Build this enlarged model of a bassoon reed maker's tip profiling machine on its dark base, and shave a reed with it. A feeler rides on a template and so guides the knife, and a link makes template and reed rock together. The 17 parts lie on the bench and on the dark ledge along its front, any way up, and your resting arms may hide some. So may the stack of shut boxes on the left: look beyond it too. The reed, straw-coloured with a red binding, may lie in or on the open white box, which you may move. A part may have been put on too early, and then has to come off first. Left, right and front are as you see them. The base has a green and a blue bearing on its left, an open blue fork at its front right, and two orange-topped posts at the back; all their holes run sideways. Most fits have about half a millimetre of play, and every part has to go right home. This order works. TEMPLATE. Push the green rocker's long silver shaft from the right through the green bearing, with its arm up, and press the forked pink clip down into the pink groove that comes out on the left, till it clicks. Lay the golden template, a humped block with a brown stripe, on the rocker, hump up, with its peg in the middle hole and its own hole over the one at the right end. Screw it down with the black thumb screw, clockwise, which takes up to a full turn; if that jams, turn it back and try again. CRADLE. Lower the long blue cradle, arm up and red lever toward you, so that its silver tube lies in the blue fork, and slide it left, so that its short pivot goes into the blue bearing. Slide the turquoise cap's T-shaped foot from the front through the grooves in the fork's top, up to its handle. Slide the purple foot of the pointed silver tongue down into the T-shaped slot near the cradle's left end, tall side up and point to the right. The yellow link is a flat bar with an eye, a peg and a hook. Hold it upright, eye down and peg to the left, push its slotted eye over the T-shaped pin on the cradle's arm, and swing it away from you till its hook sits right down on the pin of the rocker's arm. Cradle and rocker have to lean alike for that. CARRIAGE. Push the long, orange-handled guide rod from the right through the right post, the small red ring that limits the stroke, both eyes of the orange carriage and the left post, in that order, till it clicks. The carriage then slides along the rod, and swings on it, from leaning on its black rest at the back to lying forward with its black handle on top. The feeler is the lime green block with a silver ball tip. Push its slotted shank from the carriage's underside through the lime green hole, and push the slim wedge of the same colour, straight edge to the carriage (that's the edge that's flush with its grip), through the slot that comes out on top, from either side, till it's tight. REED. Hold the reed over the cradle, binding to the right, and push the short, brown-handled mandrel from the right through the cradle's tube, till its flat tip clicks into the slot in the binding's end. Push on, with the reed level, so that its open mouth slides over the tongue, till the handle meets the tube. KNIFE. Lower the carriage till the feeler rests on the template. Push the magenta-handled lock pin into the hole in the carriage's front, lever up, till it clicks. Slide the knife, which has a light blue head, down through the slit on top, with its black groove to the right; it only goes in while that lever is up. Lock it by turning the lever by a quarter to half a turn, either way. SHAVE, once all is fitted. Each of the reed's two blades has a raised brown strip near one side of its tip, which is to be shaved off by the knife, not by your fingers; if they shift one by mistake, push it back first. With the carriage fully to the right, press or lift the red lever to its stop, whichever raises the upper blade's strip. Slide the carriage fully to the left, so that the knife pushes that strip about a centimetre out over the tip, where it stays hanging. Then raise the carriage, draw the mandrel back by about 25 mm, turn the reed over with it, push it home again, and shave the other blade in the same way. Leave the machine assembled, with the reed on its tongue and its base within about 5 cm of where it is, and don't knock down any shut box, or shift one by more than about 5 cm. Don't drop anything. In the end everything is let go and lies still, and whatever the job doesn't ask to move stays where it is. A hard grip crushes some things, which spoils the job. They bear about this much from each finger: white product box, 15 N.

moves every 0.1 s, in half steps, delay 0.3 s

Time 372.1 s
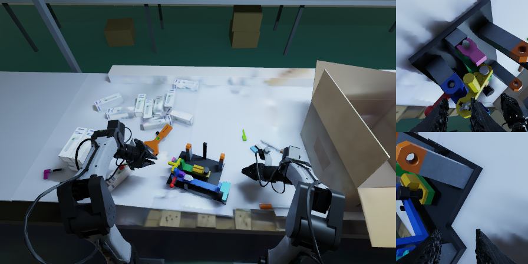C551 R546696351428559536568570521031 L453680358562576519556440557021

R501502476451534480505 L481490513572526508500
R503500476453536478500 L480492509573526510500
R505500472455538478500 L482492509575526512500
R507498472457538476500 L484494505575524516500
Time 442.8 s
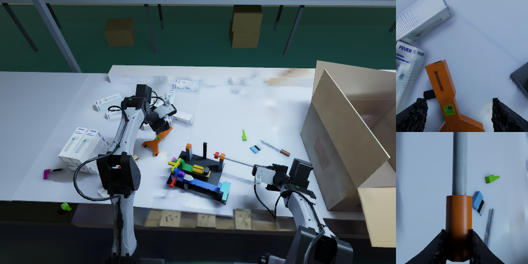C551 R566689354473561574522429567020 L460677403532586539558515420056

L446578497470472507500
L450574496474476507500
L460564494478482507500
L468562494480484507500
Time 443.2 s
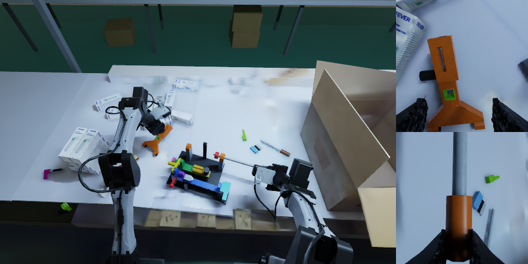C551 R566689354473561574522429567020 L453684404527590533567507426056

L474562497482486507500
L476564499482488507500
L476566499484488507500
L474564499484488507500
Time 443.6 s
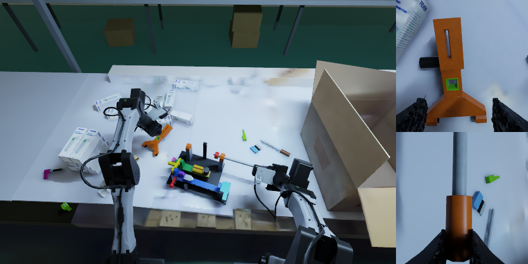C551 R566689354473561574522429567020 L449687403525592529571503430056

L474562499484488507500
L474564501486488507500
L476562501486490507500
L478556501488490507500
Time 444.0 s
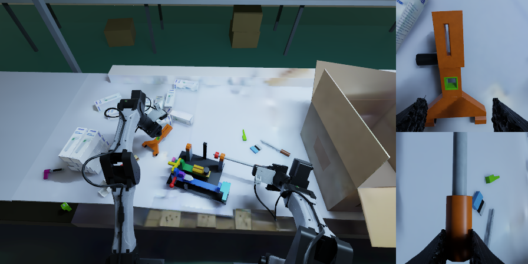C551 R566689354473561574522429567020 L449690403524593527573501432056

L480554501488492507500
L480554501488492507500
L480554501488492509500
L480554501488492509500
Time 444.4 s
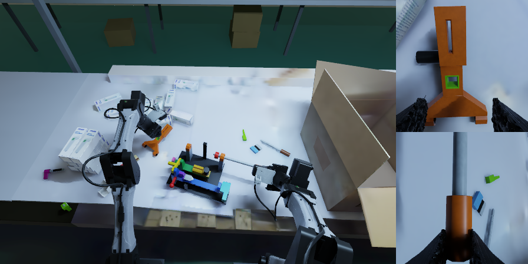C551 R566689354473561574522429567020 L448691403524593527574500433056

L482546501490494506500
L488526501494496504500
L494504502
L498490502
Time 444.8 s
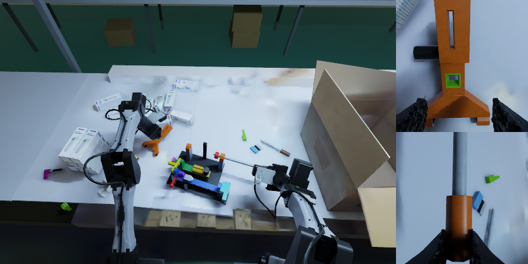C551 R566689354473561574522429567020 L447696403522595524575499434056

L502488502
L502492500
L502494500
L502496500
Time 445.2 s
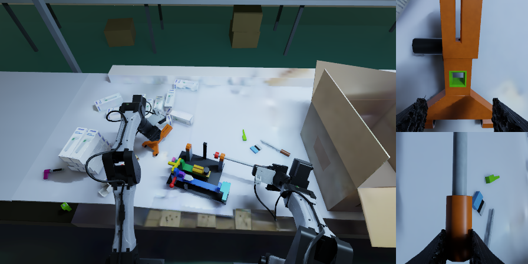C551 R566689354473561574522429567020 L445699403520595522576499435056

hold
hold
L502502498
L502502496
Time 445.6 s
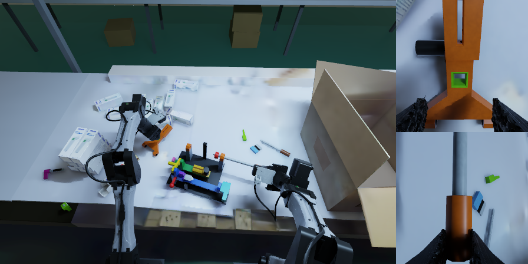C551 R566689354473561574522429567020 L445698403520595523576500435056

L502502496
L502502498
L504502498
L502502498
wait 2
L504516504500500500494
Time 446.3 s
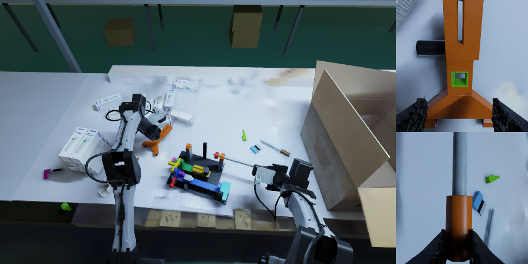C551 R566689354473561574522429567020 L445697403520595523576500435056

L508532506500500500494
L510546508500500500493
L509550512
L507528520506498500500
L509518524510498500500
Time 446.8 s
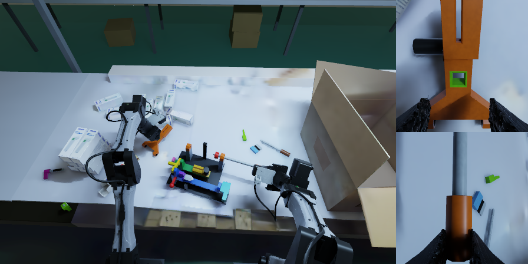C551 R566689354473561574522429567020 L445700402520596521576498435050

L511522521508498500500
L511526517
L513522517
L513520515
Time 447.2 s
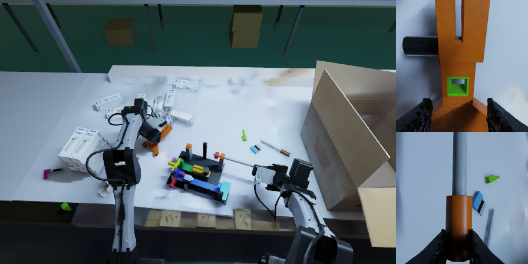C551 R566689354473561574522429567020 L445705403520596521577498436048

L513528513
L512534509
L510536510
L510532508
